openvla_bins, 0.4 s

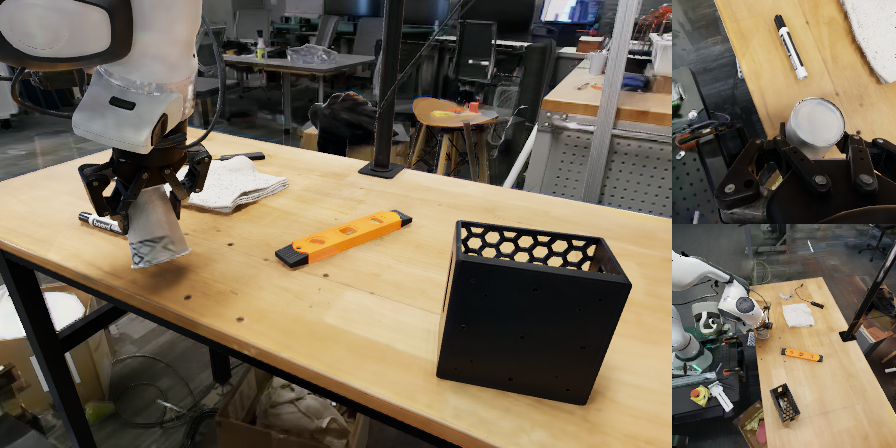R -235 -7 568, -28 68 68, 75 -28 59, 61. Camera 327, 3 -89 -45

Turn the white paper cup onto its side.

131 130 135 84 144 95 177
